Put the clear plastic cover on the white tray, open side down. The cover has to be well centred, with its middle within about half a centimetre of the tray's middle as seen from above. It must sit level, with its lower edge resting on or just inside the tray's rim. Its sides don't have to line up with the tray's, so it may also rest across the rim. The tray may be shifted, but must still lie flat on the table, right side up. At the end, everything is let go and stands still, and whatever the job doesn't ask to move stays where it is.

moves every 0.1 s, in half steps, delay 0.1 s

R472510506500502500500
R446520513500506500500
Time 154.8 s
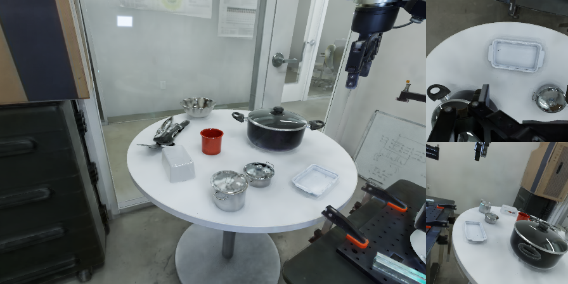C527 R585531384514598513433519429082e643447277

R418528518500508500500
R425524516498508499500
R416526517497508501500
R411528519497510501500
R400530521497510503500
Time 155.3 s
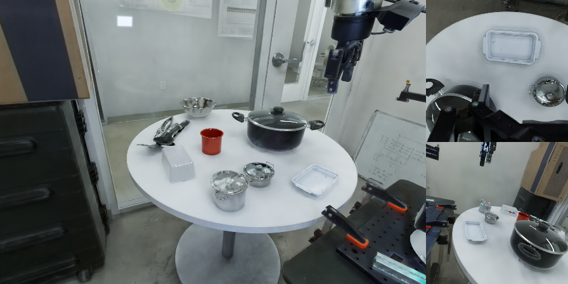C527 R575535386515598514431520431082e636441285

R419526516497508501500
R414528516497508501500
R412530517497510501500
R400532519497510503500
R418526513497510503500
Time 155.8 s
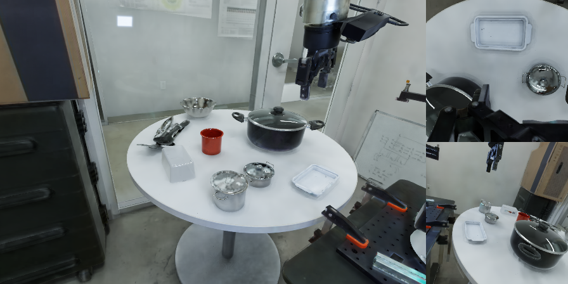C527 R562540389515598513428520434082e627435296

R414528516497510501500
R412530517497510501500
R402534520499510502500
R421528517499508502500
R421532521500510500500
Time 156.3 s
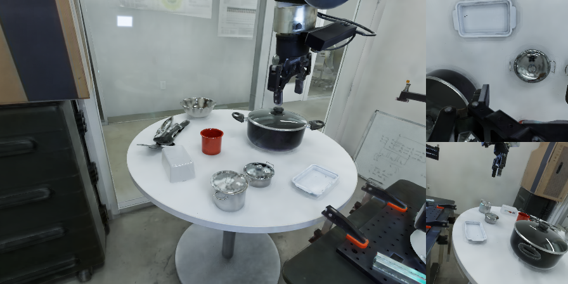C527 R547546392515598511425518437082e617432308

R418534524500510500500
R409536529500510500500
R426530525500508500500
R423532526501508498500
R419534527503510499500
